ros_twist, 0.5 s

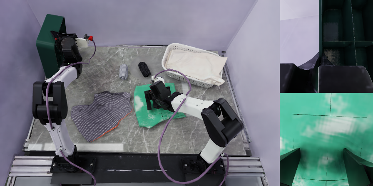R 323 -96 41, 58 13 -81, 24 -97 2, 83. L 560 419 305, 87 49 5, -4 17 -98, 3. Camera -147 22 964, 50 -2 -87, 0 -100 3

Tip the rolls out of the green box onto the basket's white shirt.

right_twist: {linear: {x: -0.001, y: -0.003, z: 0.003}, angular: {x: -0.03, y: -0.02, z: 0.00}}
right_gripper: {position: 0.084}
left_twist: {linear: {x: -0.001, y: 0.001, z: 0.000}, angular: {x: 0.00, y: 0.00, z: 0.00}}
left_gripper: {position: 0.000}
